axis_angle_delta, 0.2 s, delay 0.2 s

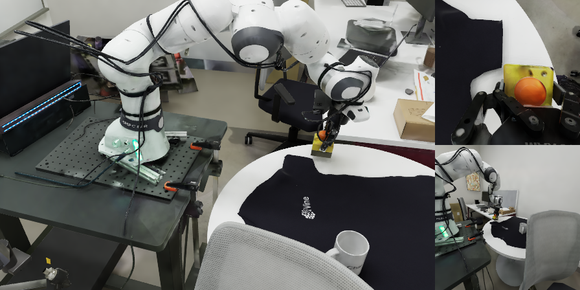R 534 313 59, -26 -2 -97, -5 100 -1, 76. Camera 517 -877 907, -24 76 -61, 95 31 0

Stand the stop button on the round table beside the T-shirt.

position: -0.2 1.0 -2.3; rotation: 0.29 -0.55 0.78 1.3; gripper: 3.6
